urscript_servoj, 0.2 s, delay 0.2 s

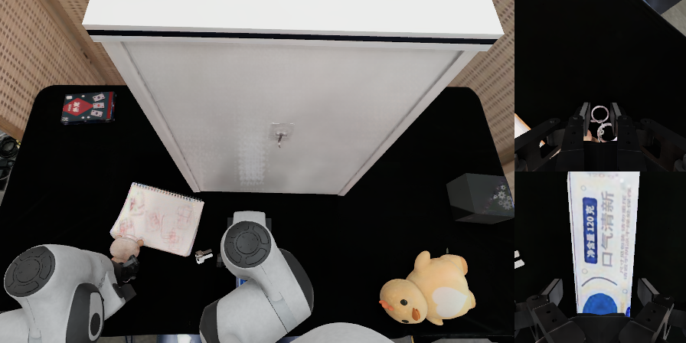R joints 20 19 11 -139 -8 158 -11, 412 9 29, 0 1 -100, 7 -100 -1, 85. L joints -5 7 12 -163 -10 170 109, 353 309 20, 0 -1 -100, -68 74 -1, 25. Camera 351 -9 800, 37 2 -93, 8 -100 1
servoj([0.3528, 0.3333, 0.1838, -2.4311, -0.1350, 2.7520, -0.2001]) # right
rq_move(1) # right
servoj([-0.0817, 0.1268, 0.2036, -2.8384, -0.1819, 2.9620, 1.9104]) # left
rq_move(181) # left

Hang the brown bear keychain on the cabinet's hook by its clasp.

servoj([0.3513, 0.3209, 0.1861, -2.4400, -0.1325, 2.7486, -0.2015]) # right
servoj([-0.0807, 0.1119, 0.2115, -2.8502, -0.1694, 2.9596, 1.9032]) # left
rq_move(255) # left
